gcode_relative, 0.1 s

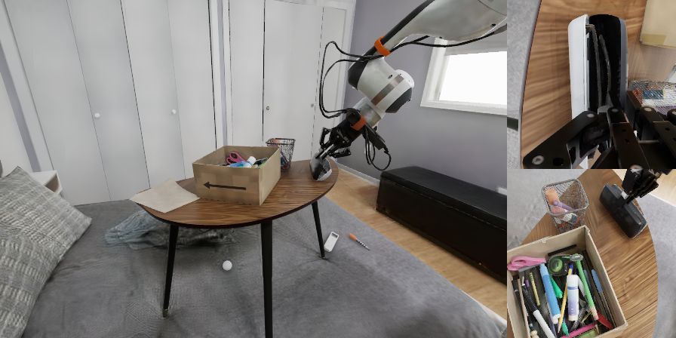R 638 -21 64, 43 53 -73, 45 57 69, 13. Camera 32 611 298, 82 -49 -30, -52 -85 -3

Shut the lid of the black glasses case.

G91 G1 X0.0 Y0.0 Z0.0 A0.0 B0.2 C-0.2 S0.2
